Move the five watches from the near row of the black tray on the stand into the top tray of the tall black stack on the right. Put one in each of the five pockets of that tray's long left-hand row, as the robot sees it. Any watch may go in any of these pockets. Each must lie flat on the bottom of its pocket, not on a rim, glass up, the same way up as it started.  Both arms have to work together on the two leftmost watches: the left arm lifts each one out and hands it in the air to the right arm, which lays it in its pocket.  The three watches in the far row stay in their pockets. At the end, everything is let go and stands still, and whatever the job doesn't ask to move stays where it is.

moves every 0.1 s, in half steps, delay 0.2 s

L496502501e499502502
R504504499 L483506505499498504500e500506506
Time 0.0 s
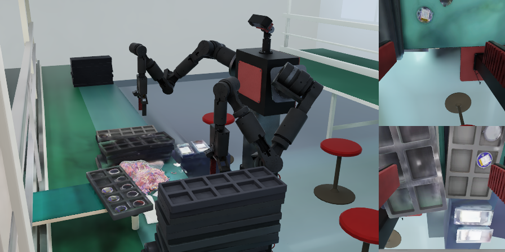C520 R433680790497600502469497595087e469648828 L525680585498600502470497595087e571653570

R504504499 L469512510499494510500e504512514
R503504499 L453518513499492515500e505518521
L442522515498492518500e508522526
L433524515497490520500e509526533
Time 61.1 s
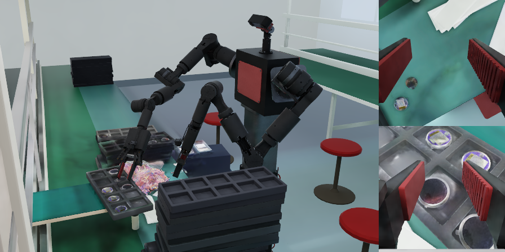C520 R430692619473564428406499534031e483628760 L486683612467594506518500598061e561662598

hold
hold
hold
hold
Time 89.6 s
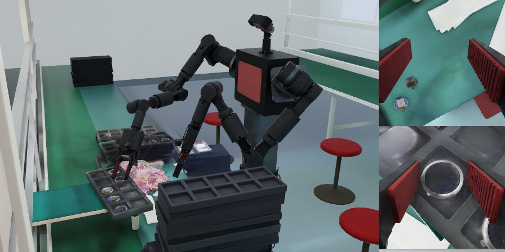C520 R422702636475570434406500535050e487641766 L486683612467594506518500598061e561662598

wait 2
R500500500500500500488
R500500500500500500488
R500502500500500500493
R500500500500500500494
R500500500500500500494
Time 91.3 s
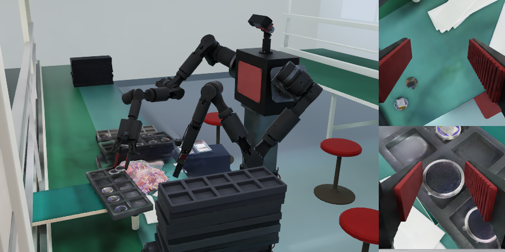C520 R423690642485571431402499521044e481639770 L486683612467594506518500598061e561662598

R491434556498470499500
R491462533501484498500
R493486508
hold
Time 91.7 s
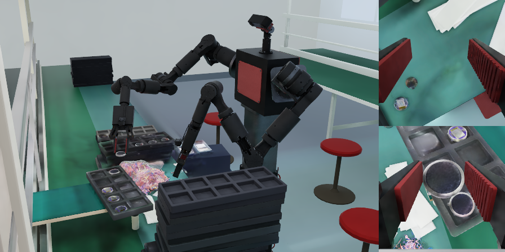C520 R422678653500571429400499500044e472635776 L486683612467594506518500598061e561662598

hold
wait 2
R499508510e500506506
R488526538503496499500e495510520
R477552577507492498500e488512534
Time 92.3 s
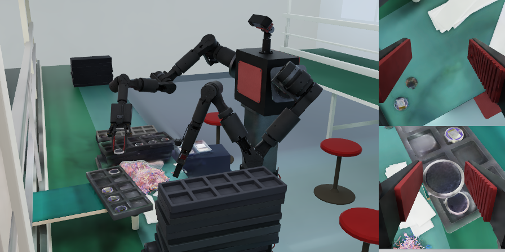C520 R421676653500571429400499499044e471634777 L486683612467594506518500598061e561662598

R469568610510488497500e483516549
R468578639510484495500e479516560
R468578661509482493500e478518573
R474572675506482494500e479518582
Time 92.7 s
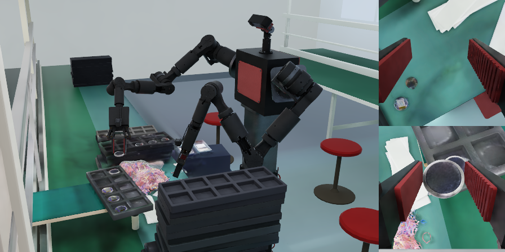C520 R417687671507574434401500489044e469636785 L486683612467594506518500598061e561662598

R482562682502480494500e484518588
R487546680499478496500e484510588
R492530671497480497500e487504585
R497514658494482498500e491504580
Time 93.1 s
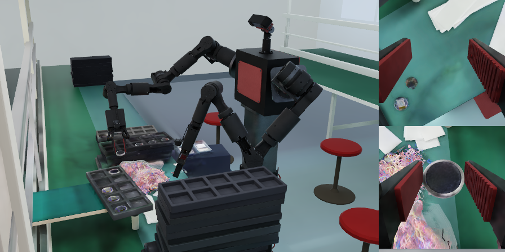C520 R413702711522576439405503469044e464640803 L486683612467594506518500598061e561662598

R502504637492484499500e494500570
R500496613491488501500e496498560
R500494583493490502500e497496544
R502496549496494501500e498496525
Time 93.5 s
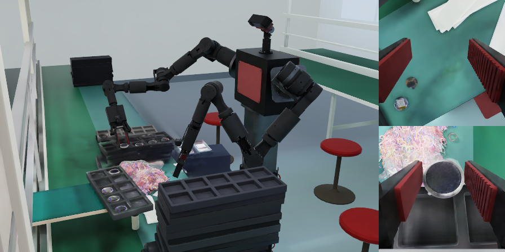C520 R414703737530573438409501458044e463640816 L486683612467594506518500598061e561662598

R500498519e499498510
R501500504
hold
hold
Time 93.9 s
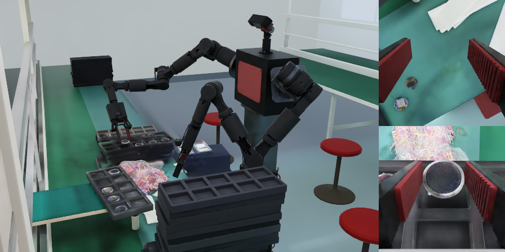C520 R414703746532571437411499454044e462639821 L486683612467594506518500598061e561662598

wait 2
R498508499e499500497
R499524497e500502494
R499526496e502502494
R501512498e501502496
hold
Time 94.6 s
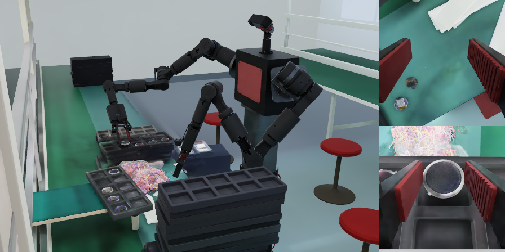C520 R414705746532571437411499454044e462640821 L486683612467594506518500598061e561662598

hold
hold
hold
R500504500
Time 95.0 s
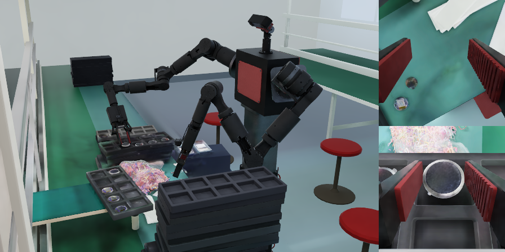C520 R414707746532571437411500454044e462640820 L486683612467594506518500598061e561662598

R498504499
R498504499
R499502497
R499504497
R500506500
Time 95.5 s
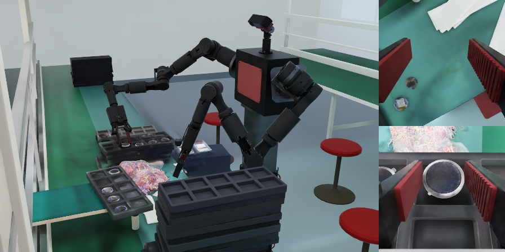C520 R414707746532571437411500454044e462640820 L486683612467594506518500598061e561662598

R500504500
R500504500
R500506500
R500504500
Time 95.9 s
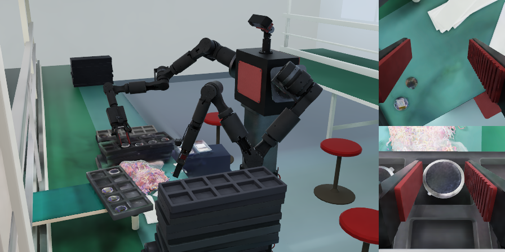C520 R413708746532571437411499454044e462639819 L486683612467594506518500598061e561662598

R500504500
hold
R500504500
R500506500
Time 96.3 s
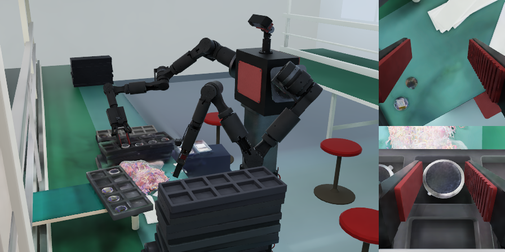C520 R413709746532571437411499454044e462639819 L486683612467594506518500598061e561662598

R500506500
R500504500
R498504499
hold
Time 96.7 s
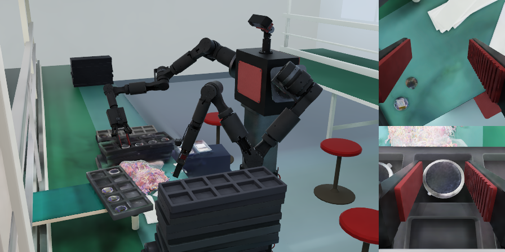C520 R413710746532571437411499454044e462639819 L486683612467594506518500598061e561662598

hold
hold
hold
hold
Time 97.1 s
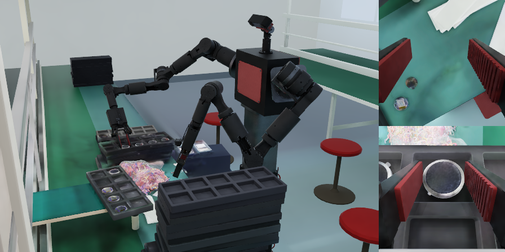C520 R413710746532571437411500454044e462639819 L486683612467594506518500598061e561662598

R500500500500500500514
hold
R500500500500500500496
hold
hold
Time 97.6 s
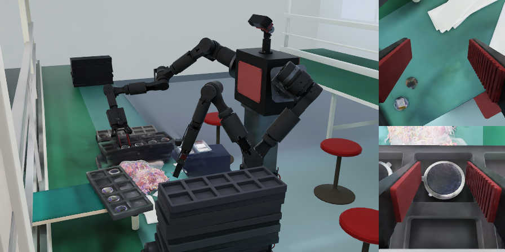C520 R413710746532571437411500454048e462639819 L486683612467594506518500598061e561662598

hold
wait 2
R500500500500500500504
hold
hold
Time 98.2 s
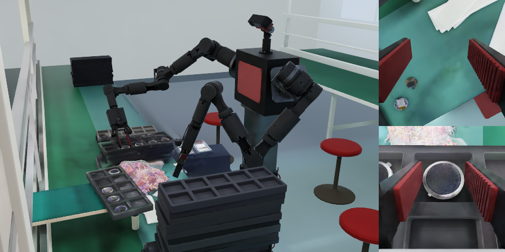C520 R413710746532571437411500454045e462639819 L486683612467594506518500598061e561662598

hold
hold
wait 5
R500500500500500500491
R500500500500500500491
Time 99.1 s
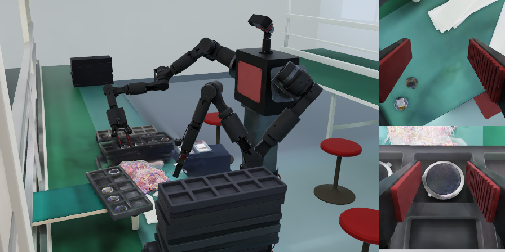C520 R413710746532571437411500454047e462639819 L486683612467594506518500598061e561662598

R500500500500500500493
R500500500500500500494
R500500500500500500494
R500500500500500500504
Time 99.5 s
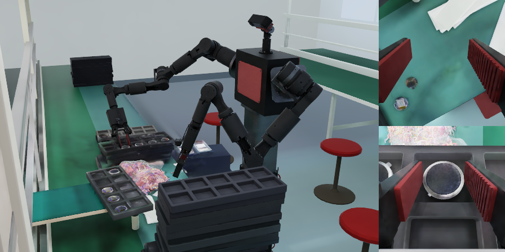C520 R413710746532571437411500454044e462639819 L486683612467594506518500598061e561662598

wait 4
R500500500500500500514
hold
R500500500500500500496
R500500500500500500495
hold
